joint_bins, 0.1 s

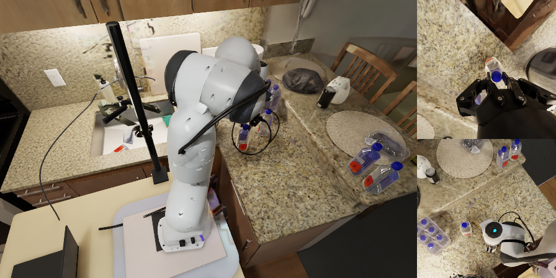R joints -27 5 69 -136 -7 137 11, 369 336 65, -1 -2 -100, -61 79 -1, 38. Camera -39 -301 827, 20 62 -76, 95 -31 0

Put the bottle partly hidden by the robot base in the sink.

128 128 128 128 128 128 128 112
